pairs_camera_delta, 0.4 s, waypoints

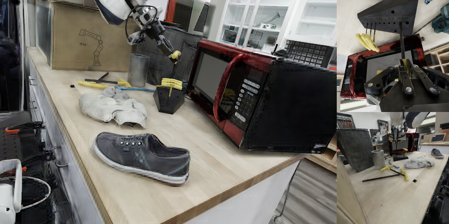R 24 -222 868, 57 80 18, 21 -36 91, 13. Camera 303, 18 -91 -37

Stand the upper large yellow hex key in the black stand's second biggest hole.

position x=+0 y=+2 z=+2 rotation rx=-0.3 ry=-0.1 rz=+0.4 grip=-13
